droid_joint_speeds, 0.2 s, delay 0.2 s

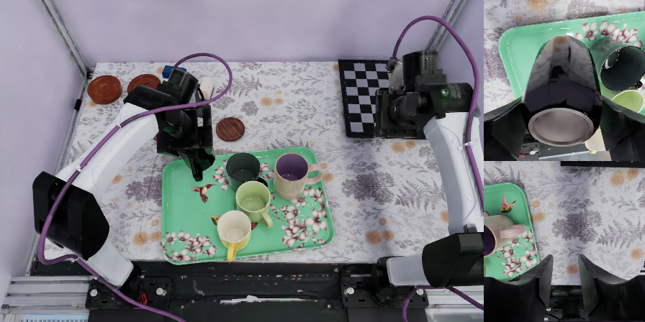R joints 2 79 87 -67 0 2, 300 -295 254, 53 1 -85, -1 -100 -2, 33. L joints -25 93 85 -60 -2 -26, 311 150 176, 36 -13 -92, 0 -99 14, 76. Camera -182 7 948, 51 2 -86, 0 -100 -3

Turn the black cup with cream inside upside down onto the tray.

[0.00, -0.01, -0.02, 0.01, 0.01, 0.00, 0.62, 0.01, 0.02, -0.23, 0.18, -0.01, 0.02, 0.61]
